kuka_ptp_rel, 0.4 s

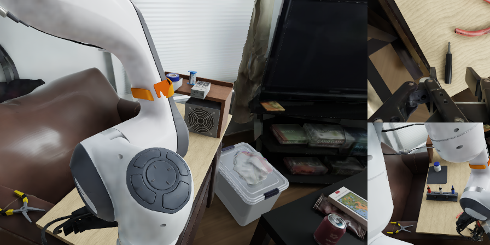R joints -12 26 -31 -152 73 151 8, 228 -247 254, 14 22 -97, 86 -50 1, 45. Camera 45 -392 744, 81 29 -52, 36 -93 4

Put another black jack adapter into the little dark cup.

PTP_REL {A1 -0.23, A2 0.79, A3 0.49, A4 0.34, A5 1.25, A6 0.02, A7 -0.90}
